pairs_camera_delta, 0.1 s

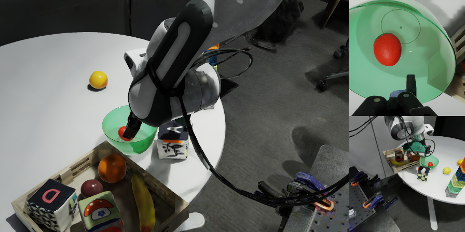R -109 26 1024, -35 56 75, -20 73 -65, 55. Camera 830, 0 -75 -66

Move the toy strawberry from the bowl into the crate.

position x=+5 y=-13 z=+9 rotation rx=-2.1 ry=+8.1 rz=+12.6 grip=+1
